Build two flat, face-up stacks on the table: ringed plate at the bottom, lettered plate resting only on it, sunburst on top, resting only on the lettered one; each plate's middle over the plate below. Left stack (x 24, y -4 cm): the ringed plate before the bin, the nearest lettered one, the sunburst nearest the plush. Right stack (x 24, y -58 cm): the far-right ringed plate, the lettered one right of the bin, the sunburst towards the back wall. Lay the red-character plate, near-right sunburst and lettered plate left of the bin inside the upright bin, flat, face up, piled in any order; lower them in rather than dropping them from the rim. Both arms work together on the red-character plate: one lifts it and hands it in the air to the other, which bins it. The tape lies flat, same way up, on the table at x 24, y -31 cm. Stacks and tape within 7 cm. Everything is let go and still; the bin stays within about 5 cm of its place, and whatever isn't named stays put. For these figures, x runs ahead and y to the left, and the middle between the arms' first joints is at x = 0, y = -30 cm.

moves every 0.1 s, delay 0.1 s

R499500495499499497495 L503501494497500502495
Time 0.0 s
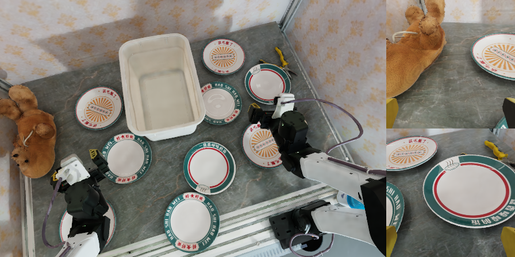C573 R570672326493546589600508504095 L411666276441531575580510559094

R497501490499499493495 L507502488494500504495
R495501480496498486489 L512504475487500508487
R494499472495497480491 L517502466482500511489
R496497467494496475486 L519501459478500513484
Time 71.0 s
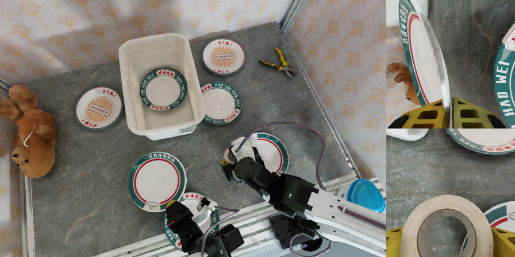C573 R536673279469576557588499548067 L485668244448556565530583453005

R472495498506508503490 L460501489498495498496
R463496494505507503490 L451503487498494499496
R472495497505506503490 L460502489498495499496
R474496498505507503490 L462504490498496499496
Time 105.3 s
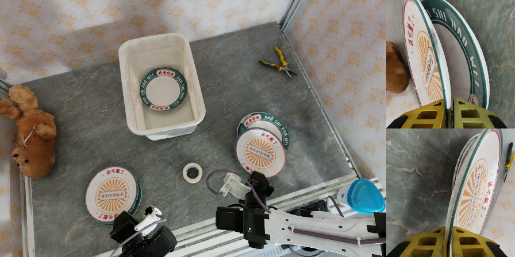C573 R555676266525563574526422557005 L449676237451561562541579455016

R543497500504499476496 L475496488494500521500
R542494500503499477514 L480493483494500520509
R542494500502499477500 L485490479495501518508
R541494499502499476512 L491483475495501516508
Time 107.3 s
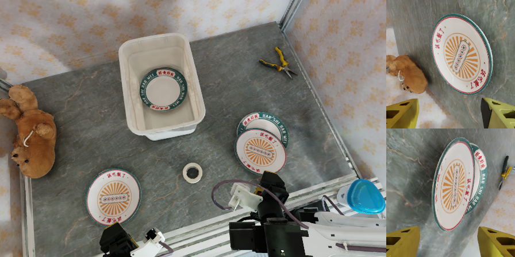C573 R555659259513570570519429568054 L456654227463568563531573439055

R527484496491496485500 L486498493495500508500
R527484497491496485500 L489498494496500507500
R527486497491496485500 L491498496498500505500
R527489496493497485500 L494499498499500503500
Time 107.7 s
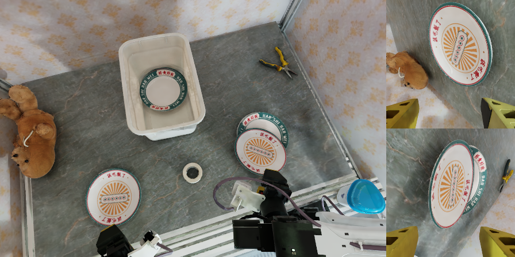C573 R555655259511573568516432571056 L453653226460569560527572436055

R527493495494497485500 L497500499
R527495495494498485500
R526495495495498486500
R526495496495499486500
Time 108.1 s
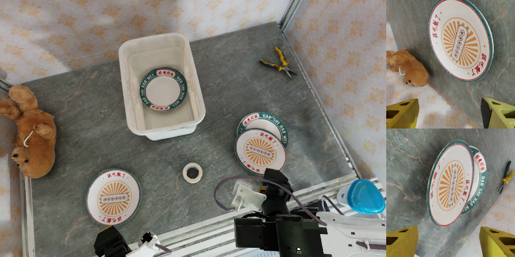C573 R556654259511574566514433573056 L452653225458569559525572435055

R524495497496499487500
R522495497497500488500
R518496498498500490500
R515497499499500492500
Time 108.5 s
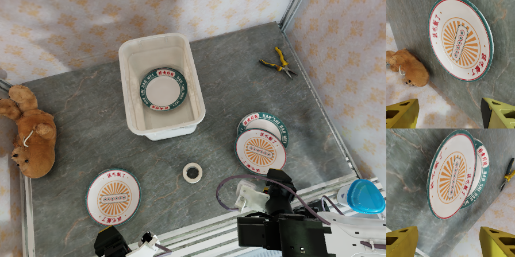C573 R559654259515575564509435575056 L452653225458569559525572435055

R511498499500500494500
R507499500500500496500
R504499500
hold
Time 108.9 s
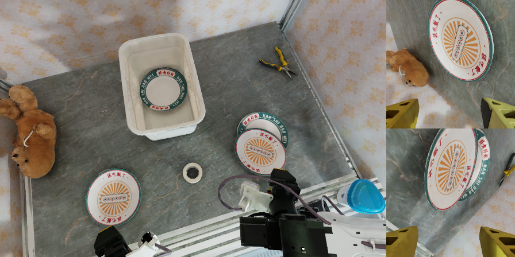C573 R562653259519575564505434575056 L452653225458569559525572435055

hold
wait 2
R494510502502503502500
R490520504503505503500
R484532507505509504490
